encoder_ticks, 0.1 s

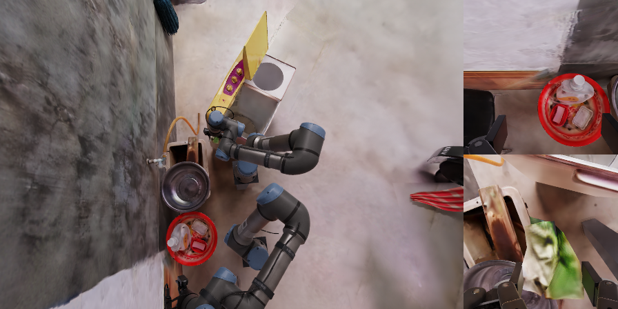R joints -116 -58 -145 -62 92 81, 179 -471 910, 9 0 -100, -95 31 -9, 58. L joints -45 -53 -111 -84 70 41, 375 308 1202, 48 -1 -88, 0 -100 1, 88. Camera 116 -1 2259, -2 -25 -97, -100 10 0
726,1388,399,1343,3096,2973,58,1534,1441,779,1090,2840,2509,88

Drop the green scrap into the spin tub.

726,1424,388,1317,3097,2972,30,1534,1441,779,1090,2840,2509,88
